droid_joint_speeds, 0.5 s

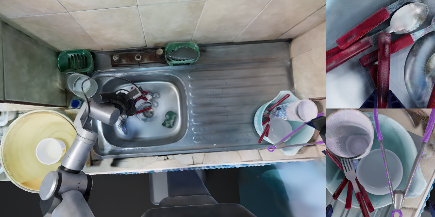R joints -75 -125 56 -136 -102 84 12, 230 -415 353, 14 -31 -94, -91 -42 0, 102. L joints -33 46 -32 -82 62 64 123, 417 218 22, 20 -32 -93, -84 -54 0, 13. Camera 331 70 871, 5 0 -100, -7 -100 0

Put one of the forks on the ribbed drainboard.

[0.00, 0.00, 0.00, 0.00, 0.00, 0.00, 0.00, 0.00, -0.01, 0.11, 0.05, -0.20, 0.04, 0.13, -0.12, 1.00]
